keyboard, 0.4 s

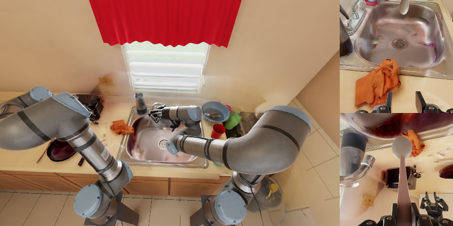R -112 641 568, -80 45 39, -42 4 -91, 22. L -514 712 590, 74 67 1, 5 -5 -100, 35. Camera 911, 1 74 67, 100 -1 0

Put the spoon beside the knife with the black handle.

R> a85 f17 w24 i5 e2 j13 x22 L> d73 r21 w40 i1 e18 l2 z7
